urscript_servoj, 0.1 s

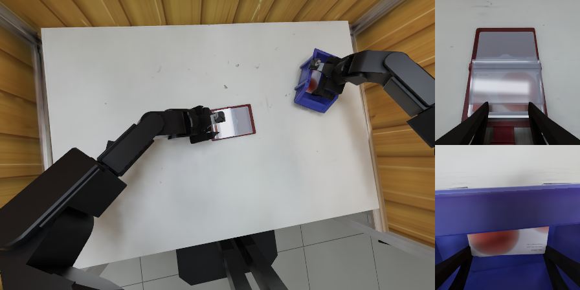R joints -63 41 84 -55 -49 41 50, 528 -336 24, 14 1 -99, 89 -43 13, 84. L joints 50 -35 -79 77 43 -40 -19, 412 63 20, 3 -72 -69, -100 -5 0, 48. Camera 320 148 612, 4 -15 -99, -12 -98 14
servoj([-1.1069, 0.7205, 1.4604, -0.9596, -0.8562, 0.7202, 0.8740]) # right
rq_move(41) # right
servoj([0.8719, -0.6059, -1.3770, 1.3453, 0.7570, -0.7019, -0.3287]) # left
rq_move(134) # left

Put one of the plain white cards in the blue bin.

servoj([-1.1113, 0.7224, 1.4561, -0.9647, -0.8538, 0.7161, 0.8738]) # right
rq_move(68) # right
servoj([0.8726, -0.6056, -1.3756, 1.3413, 0.7571, -0.7000, -0.3278]) # left
